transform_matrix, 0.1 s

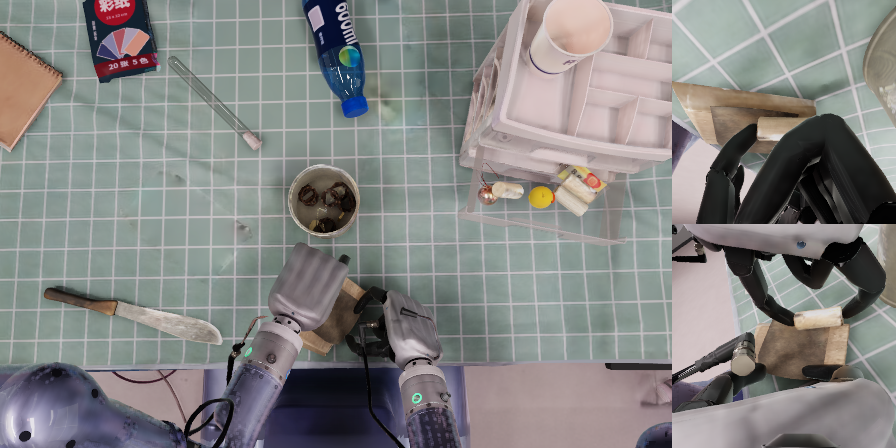R 280 -40 32, -1 82 -57, 88 -26 -39, 35, tips 1 94 120, -12 124 145, -13 78 80, -33 85 79, -50 86 72. L 333 4 36, -15 -34 -93, 91 -42 1, 48, tips 17 90 125, 35 130 145, 29 86 80, 43 86 70, 61 88 61. Camera 347 -27 801, 11 2 -99, 3 -100 -2
right matrix: 0.471 0.882 -0.009 0.280 0.508 -0.263 0.820 -0.040 0.721 -0.391 -0.572 0.032; gripper: 0.035; thumb: 0.001 0.094 0.120; index: -0.012 0.124 0.145; middle: -0.013 0.078 0.080; ring: -0.033 0.085 0.079; little: -0.050 0.086 0.072
left matrix: 0.396 0.906 -0.149 0.333 0.841 -0.423 -0.338 0.004 -0.369 0.008 -0.929 0.036; gripper: 0.048; thumb: 0.017 0.090 0.125; index: 0.035 0.130 0.145; middle: 0.029 0.086 0.080; ring: 0.043 0.086 0.070; little: 0.061 0.088 0.061

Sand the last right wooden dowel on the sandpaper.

right matrix: 0.482 0.876 -0.020 0.277 0.518 -0.266 0.813 -0.042 0.707 -0.402 -0.582 0.028; gripper: 0.043; thumb: 0.001 0.094 0.119
left matrix: 0.393 0.907 -0.150 0.336 0.844 -0.421 -0.332 0.009 -0.365 0.004 -0.931 0.036; gripper: 0.000; thumb: 0.017 0.089 0.125
